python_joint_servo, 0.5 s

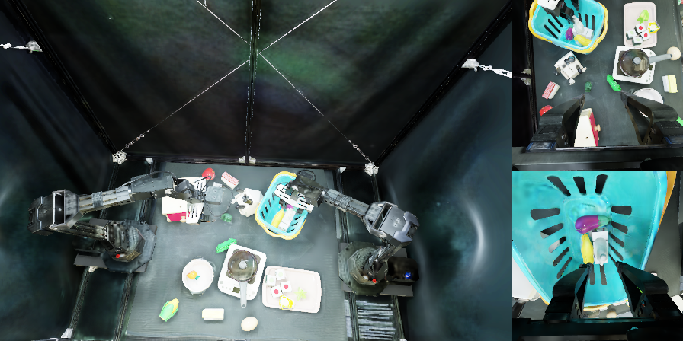R joints -32 7 15 0 72 84, 183 -159 123, -3 -6 -100, -42 -91 7, 40. L joints 21 -21 22 -11 58 24, 98 127 267, 1 -54 -84, -100 0 -2, 61. Camera -240 6 1236, 46 -1 -89, 8 -100 5
right.servo_j([-0.558, 0.115, 0.255, -0.005, 1.257, 1.463])
right.gripper.move(0.040)
left.servo_j([0.370, -0.364, 0.378, -0.199, 1.009, 0.421])
left.gripper.move(0.061)

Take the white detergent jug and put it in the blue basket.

right.servo_j([-0.553, 0.050, 0.018, -0.004, 1.537, 1.464])
right.gripper.move(0.061)
